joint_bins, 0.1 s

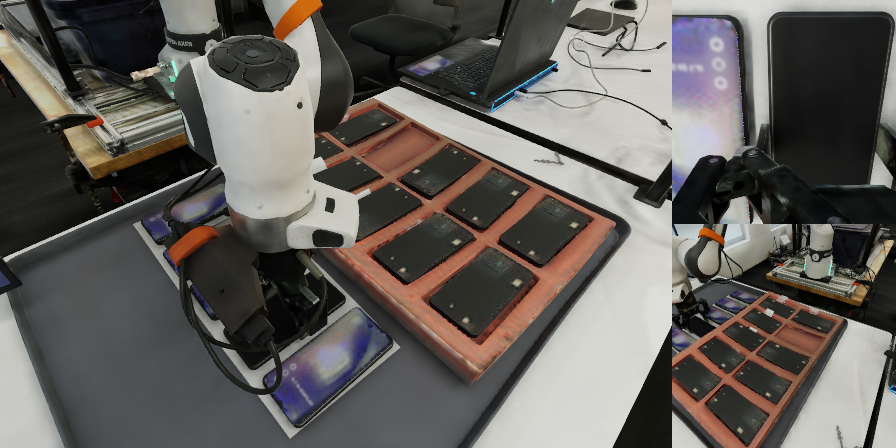R joints -35 48 10 -93 -11 141 -102, 618 -303 13, 1 -1 -100, -99 11 -1, 75. Camera 858 -480 466, -47 54 -69, 74 67 2

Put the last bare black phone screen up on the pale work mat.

128 128 128 128 128 128 128 128
